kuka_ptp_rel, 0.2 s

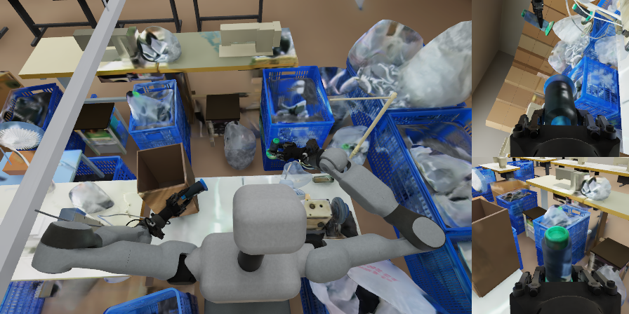R joints 70 9 -92 119 93 -35 -14, 503 -133 462, 54 67 -51, 77 -64 -1, 40. L joints 61 42 32 -137 7 -21 -57, 330 249 381, 76 -63 -19, -38 -19 -90, 50. Camera -141 22 1421, 53 1 -85, -2 -100 -3

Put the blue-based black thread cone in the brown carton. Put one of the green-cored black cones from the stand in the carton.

R: PTP_REL {A1 3.72, A2 0.52, A3 -3.83, A4 0.27, A5 0.15, A6 0.94, A7 -0.24}
R: GRIP(0.0)
L: PTP_REL {A1 -0.67, A2 1.69, A3 -0.30, A4 0.42, A5 0.89, A6 -1.14, A7 0.00}
L: GRIP(8.4)
